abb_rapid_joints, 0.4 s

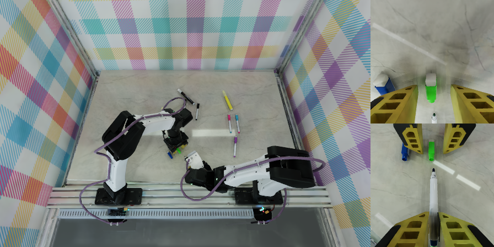R joints 84 84 29 -2 32 40, 125 -21 41, 59 38 -72, 56 -83 2, 8. L joints -44 114 73 -51 10 -77, 226 47 14, -16 -10 -98, 55 -83 -1, 36. Camera -169 1 952, 50 1 -87, 0 -100 -1
T_ROB_R: MoveAbsJ [83.6,84.4,28.9,-2.4,32.4,39.7], vmax, fine, tool0;
T_ROB_R: g_MoveTo 8.4;
T_ROB_L: MoveAbsJ [-43.5,114.1,72.9,-50.9,10.2,-77.1], vmax, fine, tool0;
T_ROB_L: g_MoveTo 36.3;

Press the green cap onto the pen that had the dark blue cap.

T_ROB_R: g_MoveTo 0.0;
T_ROB_L: g_MoveTo 0.0;
